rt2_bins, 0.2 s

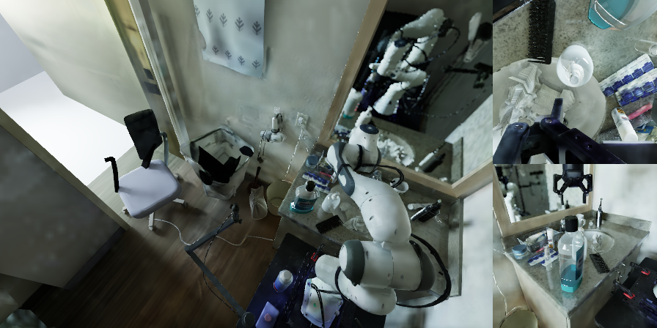R 418 179 281, -1 1 -100, 46 89 1, 87. Camera -342 254 1229, 51 31 -80, 52 -86 0

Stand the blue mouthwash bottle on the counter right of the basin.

0 100 162 142 128 127 167 0
